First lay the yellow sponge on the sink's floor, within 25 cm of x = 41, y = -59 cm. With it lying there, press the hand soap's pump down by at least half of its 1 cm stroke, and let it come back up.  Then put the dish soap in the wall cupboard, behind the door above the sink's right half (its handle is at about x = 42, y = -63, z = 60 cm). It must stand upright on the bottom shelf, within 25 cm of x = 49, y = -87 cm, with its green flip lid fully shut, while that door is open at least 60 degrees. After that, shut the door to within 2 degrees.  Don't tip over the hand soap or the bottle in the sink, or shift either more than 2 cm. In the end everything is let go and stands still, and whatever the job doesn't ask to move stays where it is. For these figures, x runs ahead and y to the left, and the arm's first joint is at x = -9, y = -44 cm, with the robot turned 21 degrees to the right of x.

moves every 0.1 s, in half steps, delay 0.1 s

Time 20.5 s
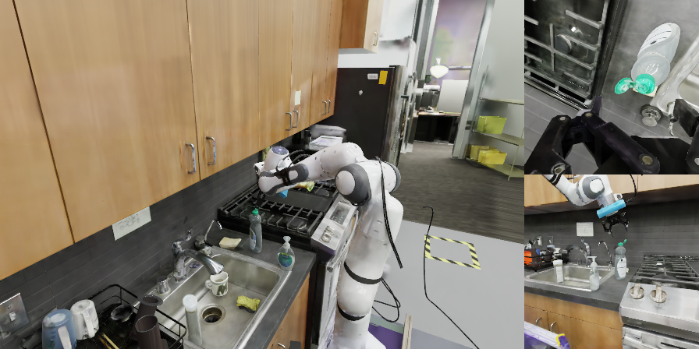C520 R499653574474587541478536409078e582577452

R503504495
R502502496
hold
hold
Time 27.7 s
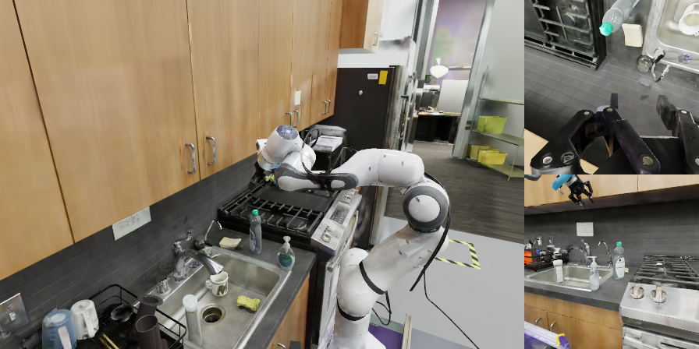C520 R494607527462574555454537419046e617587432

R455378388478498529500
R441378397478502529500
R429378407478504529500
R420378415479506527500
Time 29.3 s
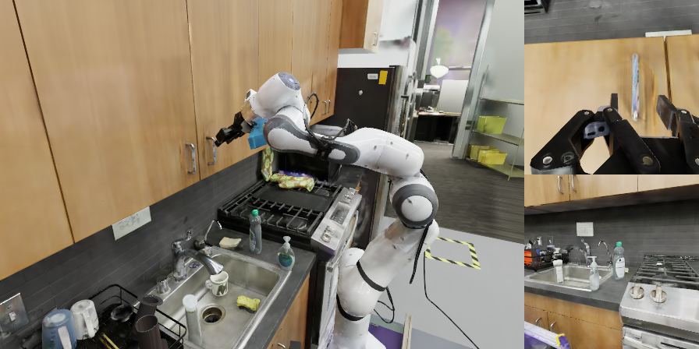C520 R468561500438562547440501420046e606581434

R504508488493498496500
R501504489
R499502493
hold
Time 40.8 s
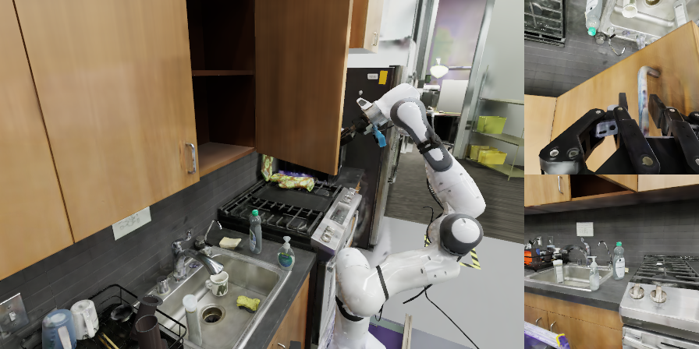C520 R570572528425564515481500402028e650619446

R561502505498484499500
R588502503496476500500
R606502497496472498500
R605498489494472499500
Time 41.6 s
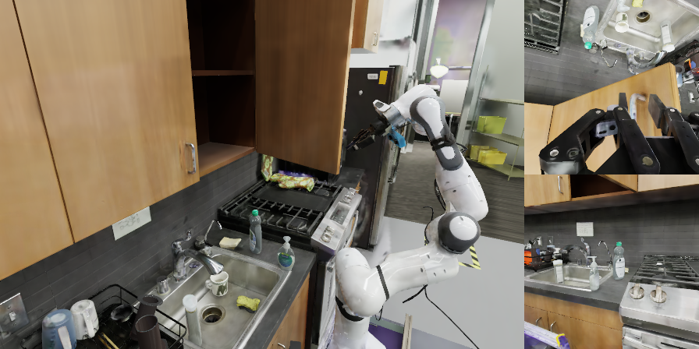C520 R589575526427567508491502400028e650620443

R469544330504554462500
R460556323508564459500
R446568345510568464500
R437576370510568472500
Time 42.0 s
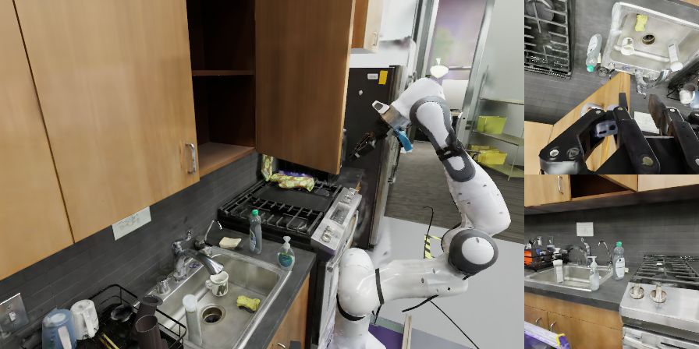C520 R582580498450581530463511408028e647621419

R422586416509564482500
R412590452509558491500
R395598497511552501500
R383604529511548508500
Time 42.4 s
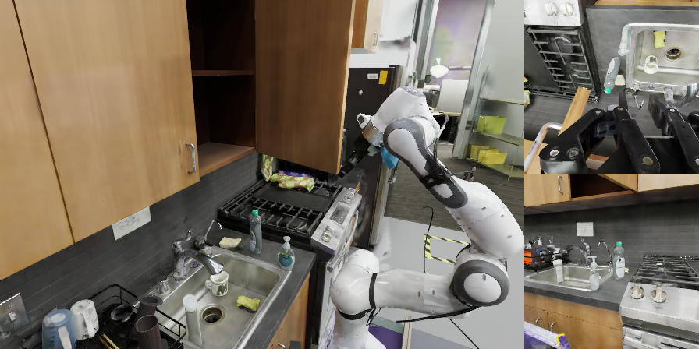C520 R569590491466583545442519421028e642623402

R376608550511544513500e474522446
R374608560512542515500e467506451
R374604563512542515500
R375600566512544515500
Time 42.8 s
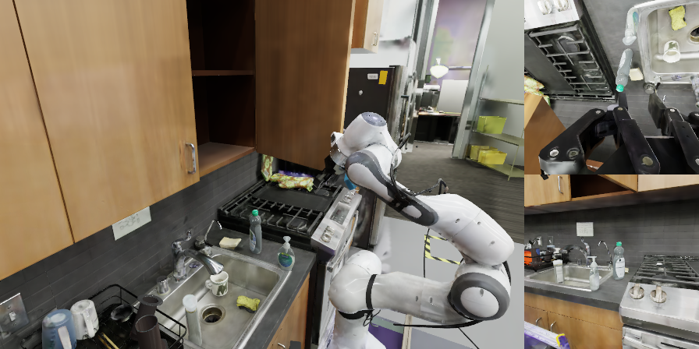C520 R549605500470578555427519434028e637623395

R373598569510546515500
R373596571510546515500
R375596579509546514500
R377596584509546514500
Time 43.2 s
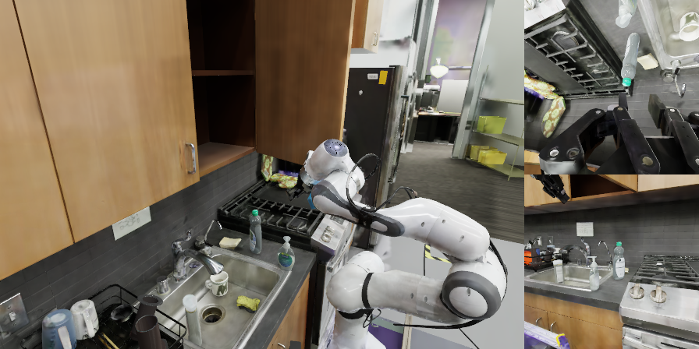C520 R529620511476572565414516451028e626614391

R383598594507546513540
R388600602507546513540
R396602613506544514540
R399604619504544513540
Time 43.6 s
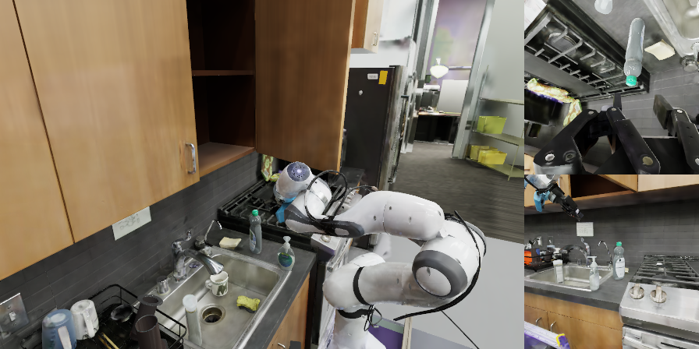C520 R514636524486567573405513471048e603598393

R409604626503544515538
R412600630502542517529
R419590629501538516521
R424584623500536518512
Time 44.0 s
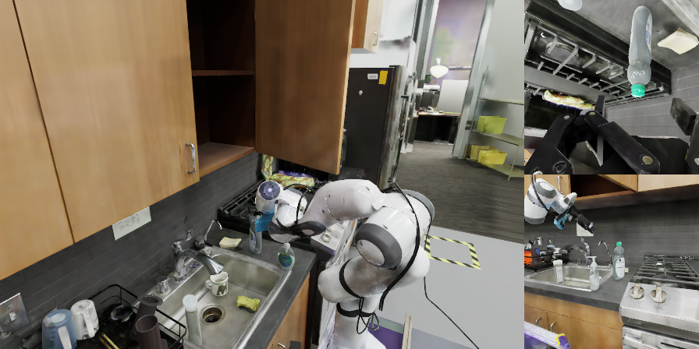C520 R504654542499565576401509491082e576585404

R433566607500530518500
R438552592502526517500
R447530567502518514500
R454514548502514513500
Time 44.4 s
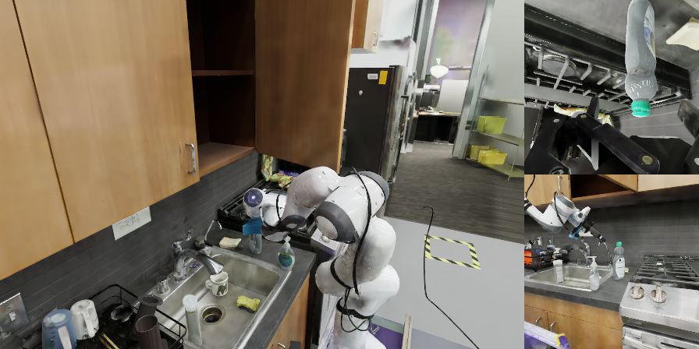C520 R498666556505565575400504503086e559581421

R465498529504510509500
R474490516505508507500
R482486509504508505500
R487484504505506503500
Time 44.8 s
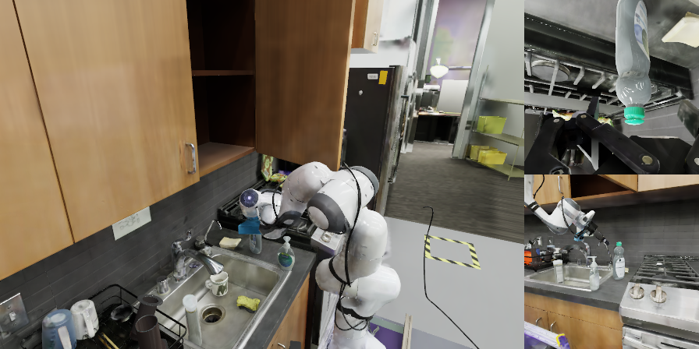C520 R496667559504566575400501505086e557580427

R487482502505506503500
R489484503505506503500
R492486503504506500500
R498490504503506499500
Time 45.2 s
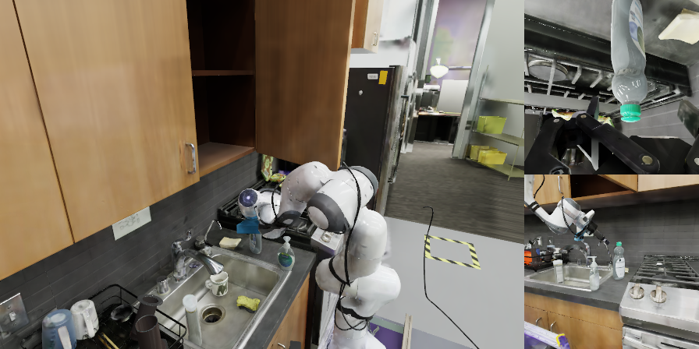C520 R494666559505565576400500506086e557580427

R502494501
hold
hold
hold
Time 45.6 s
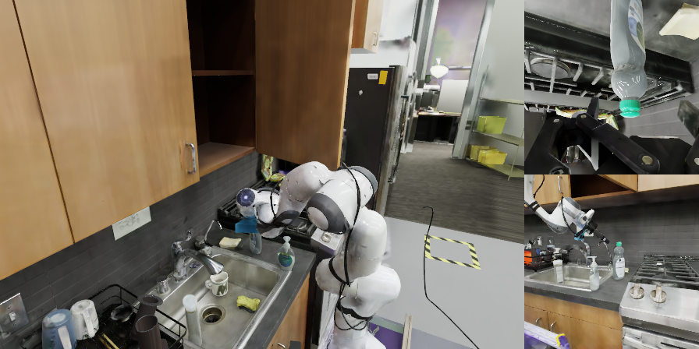C520 R494665559506564576400500508086e556580427

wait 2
R501508507
R501516516
R503534538
R501548555
R497558566
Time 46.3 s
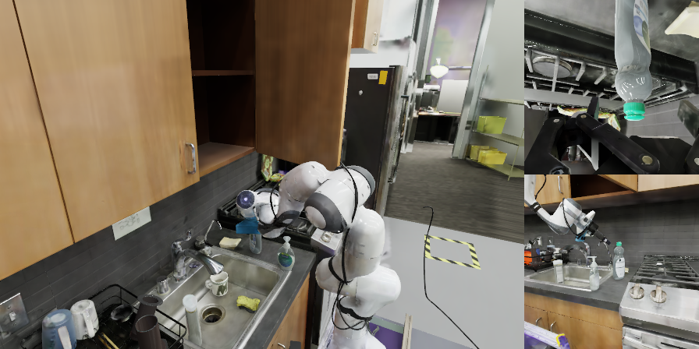C520 R496668563508563578400502509086e556580432

R492560571495496504500
R490550562495496506500
R484540552493496510500
R481528537493498510500
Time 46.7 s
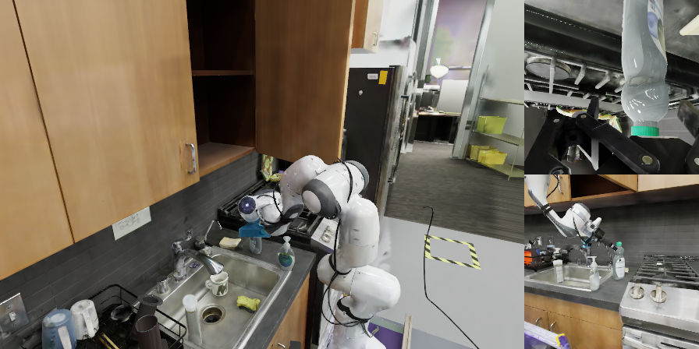C520 R498676573509561578400504509086e560579450

R479524523493498510500
R481520510493496510500
R482518500493496505500
R485512494495496504500
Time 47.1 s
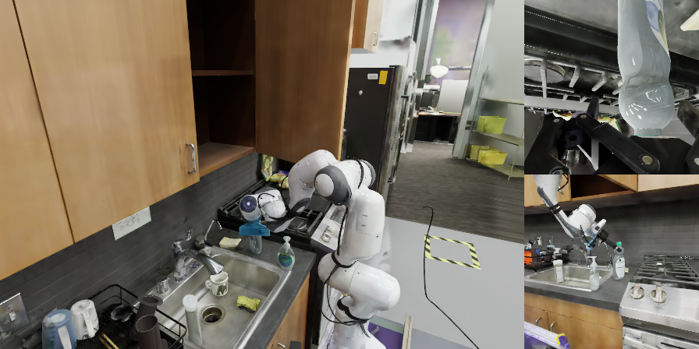C520 R497678576507563577400501509086e568579460

R489508492
R489508490
R491508491
R493508492498498499460
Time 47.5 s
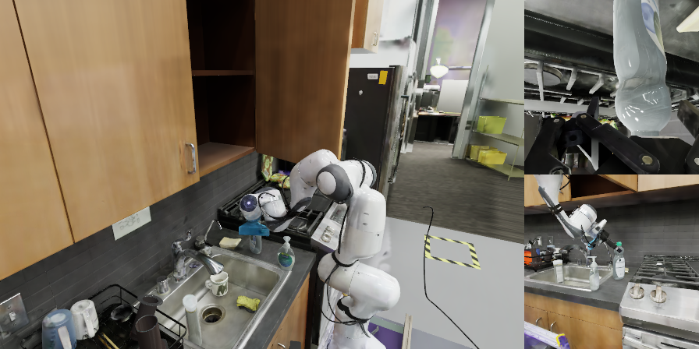C520 R496678576506564577400500508086e570580462

R497508494498498499460
R498508495498500499460
R502506496498500499460
R503506499498500499460
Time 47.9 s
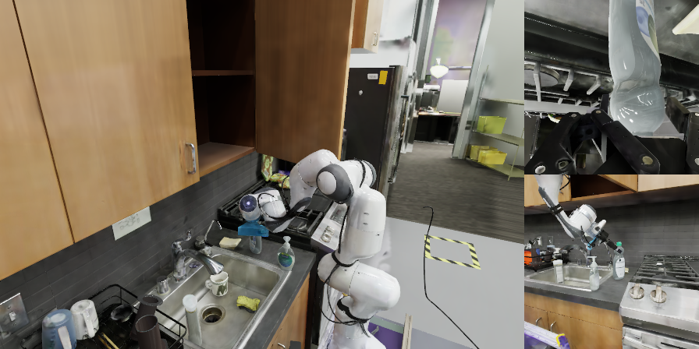C520 R495678575505564577400500507056e570580462

R504504500498500499460
R504506500498500499460
R504504500498500499460
R504504500498500499460
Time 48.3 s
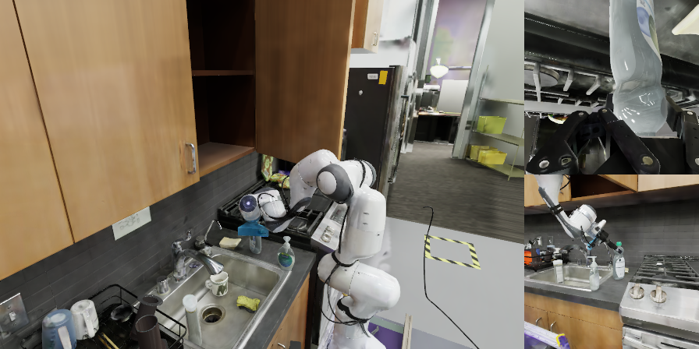C520 R495678575505564577400500507054e570580462

R505504498
R505504498
R504504497
R504504497
R504504497
R504504497
R504504497
R502504496
R502504496
R502504496
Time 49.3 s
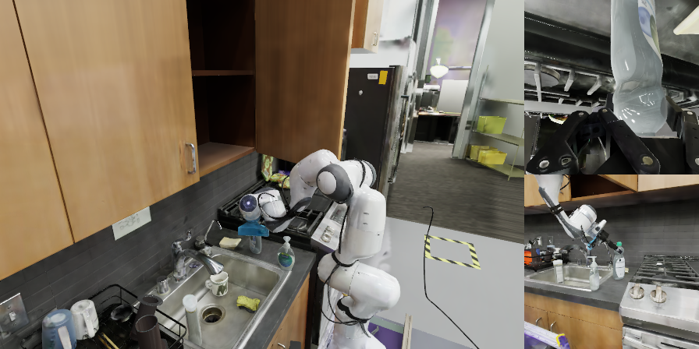C520 R496678576506564576400500507054e570580462

R501504498
R501504498
R501504498
R501504498
R501504498
R499504497
R499504497
R499490497
R499478497
R499454493
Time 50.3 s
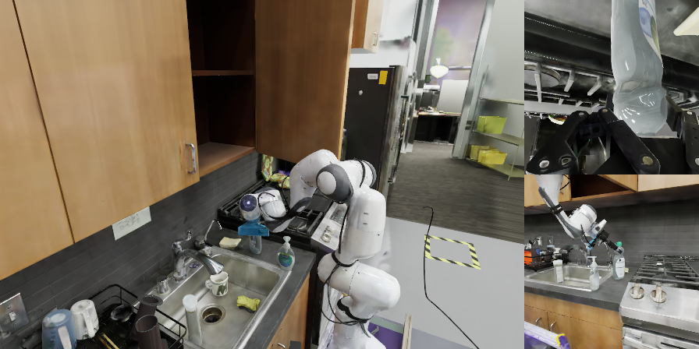C520 R496679575505567574400500507054e567579458

R497432492
R492404485511498497490
R485380476516496495490
R476366460516488495490
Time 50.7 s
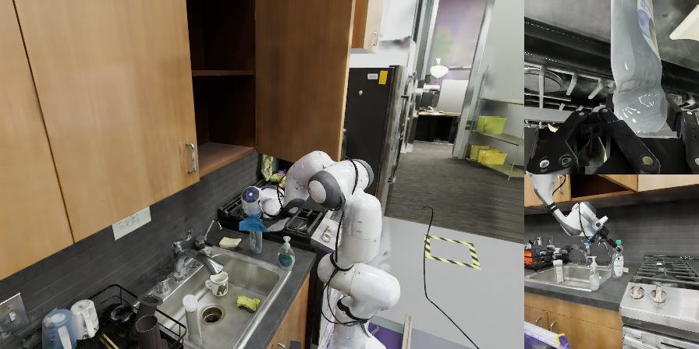C520 R496673573504570571400499506054e561579448

R473360448516482495490
R472360438513476496490
R475364431509472496490
R474364421505466496490
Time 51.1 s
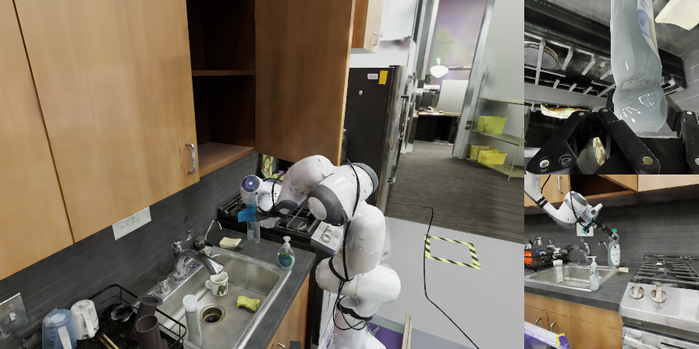C520 R492654566497567574400500496053e561579431

R472362415502464496490
R470356410500460496490
R470352406499460493490
R470346407500460491490
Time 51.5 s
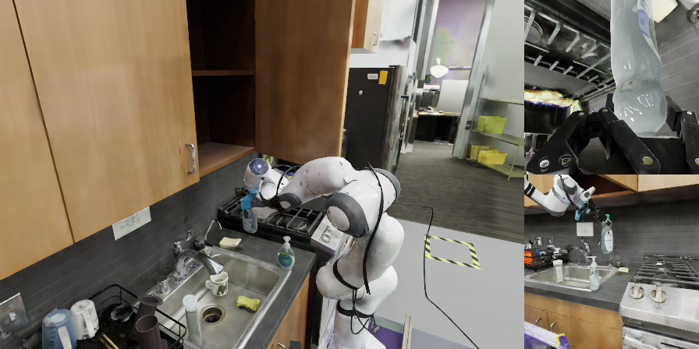C520 R488633555482567572403499476053e572579419

R469340412498460490490
R467334422498460490490
R466332430498460490490
R465328441501462489490
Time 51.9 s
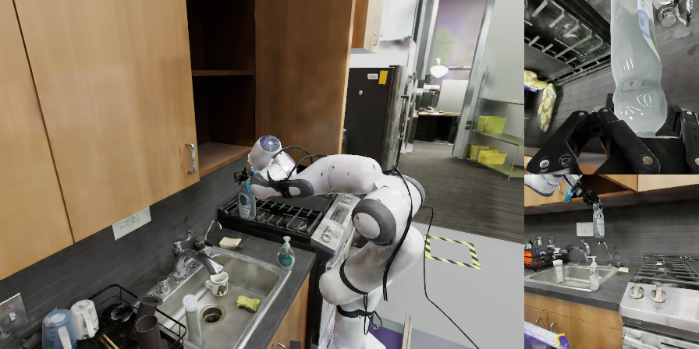C520 R485608542468566568410501457053e584581414

R465328450501464489490
R463326458501464489490
R463324463501464489490
R459322467501464489490
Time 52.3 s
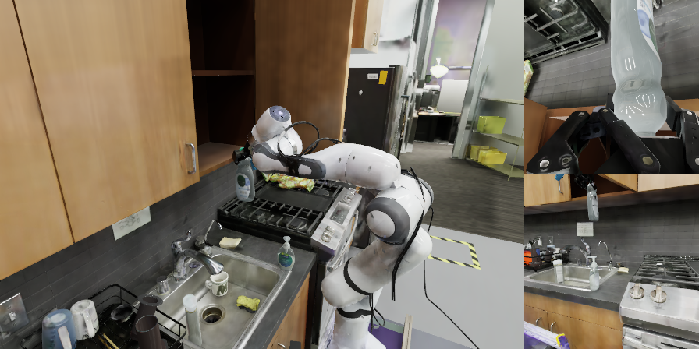C520 R483583535458566563419504441053e589581416

R456322472501466489490
R446326478500466491490
R437330483500468491490
R421350495499470493490
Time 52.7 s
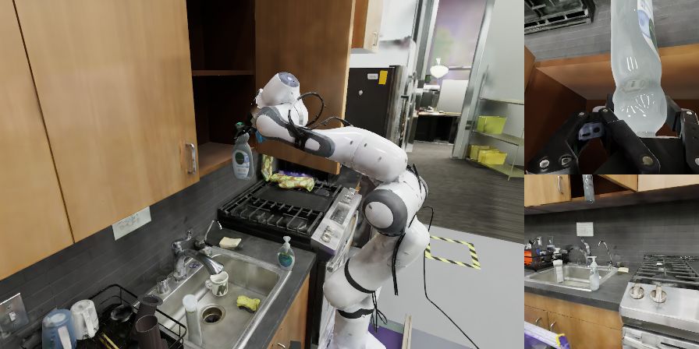C520 R480557529449565556430507428053e587579424

R408368504498474495490
R388406520496482498490
R374436533493488501490
R362472543492494503490
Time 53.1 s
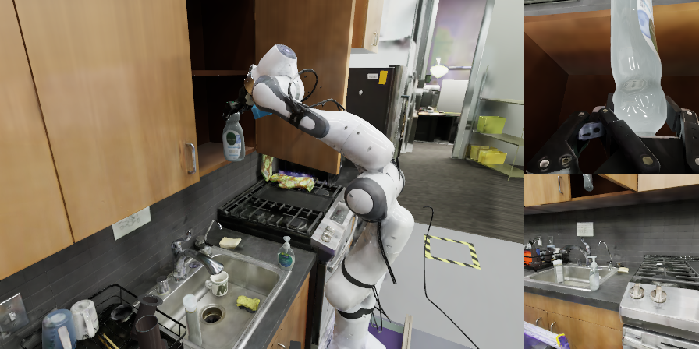C520 R469541529443565550439507421053e577577436

R357494549491500504490
R368508546490504506490
R383512542492508507490
R418516532495508506490
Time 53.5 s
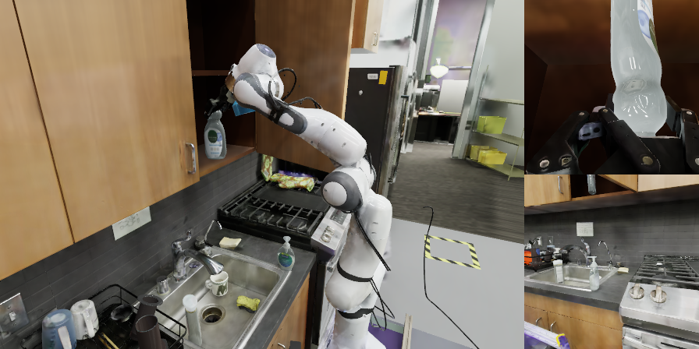C520 R450544535440565546441502419053e565578448

R445518523497508505490
R470512514500508504490
R484508505501508503490
R489508499500508500490
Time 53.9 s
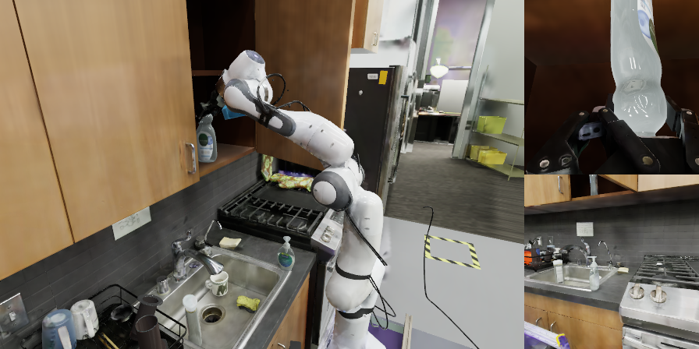C520 R444547538439565545441500419053e561579452

R492508498500508500490
R493506496500508500490
R493506496500508500490
R495506497500508500490
R495506497500508500490
R495506497500508500490
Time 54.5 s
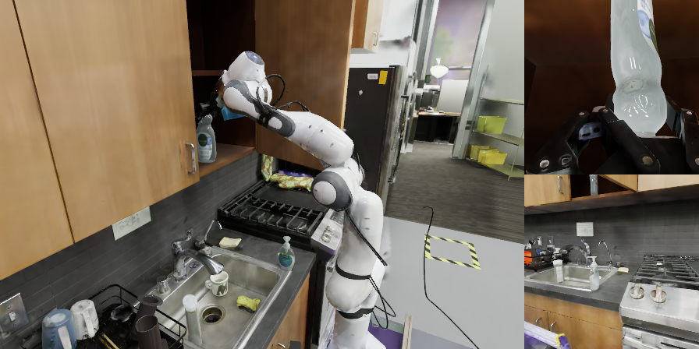C520 R444547538439564546440500420053e561579452

R495506497500506500490
R496506498
R498506499
R500506500
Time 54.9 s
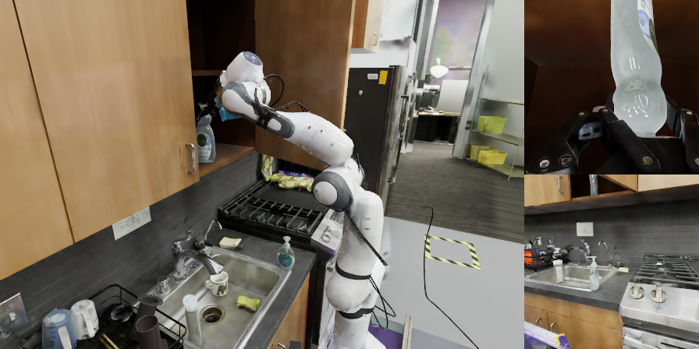C520 R443547538440564548438500421053e561579452

R500506500
R500506500
R500506500
R500506500
R500506500
R500506500
R500506500
R500504500
R500504500498500499532
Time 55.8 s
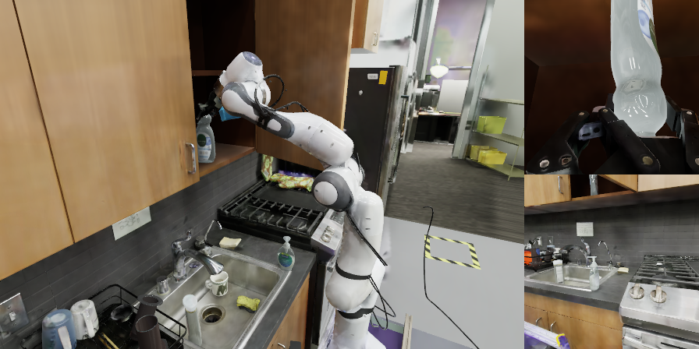C520 R443547538440564548438500422053e561579452

R500504500498500499532
R500504500498500499532
R502496501500500500525
R504482500502500501516
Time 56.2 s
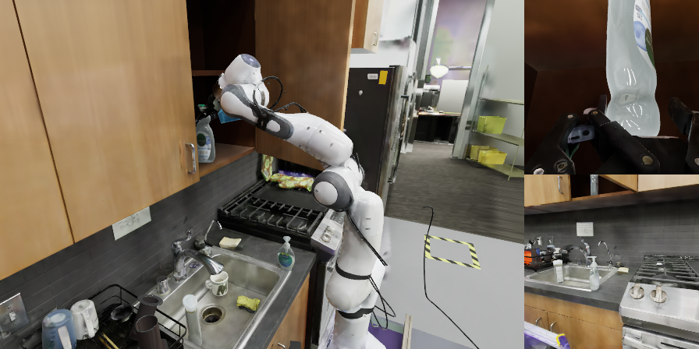C520 R443550538441566547438500422078e561579452

R506480501504500502508
R504480500
R504484500
R502490501
